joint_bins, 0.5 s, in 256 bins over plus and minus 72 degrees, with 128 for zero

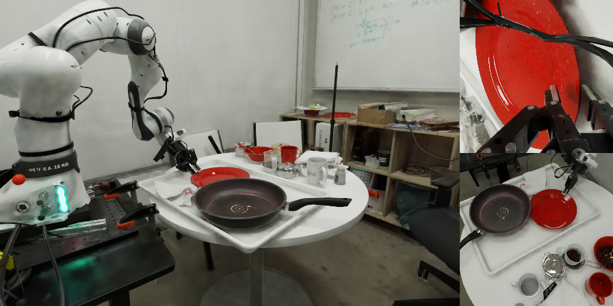R joints 33 55 9 -99 -66 118 62, 516 265 35, 36 -63 -69, -36 58 -73, 27. Camera 32 -776 450, 52 81 -28, 84 -55 -3

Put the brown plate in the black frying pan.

128 128 128 128 128 128 128 77
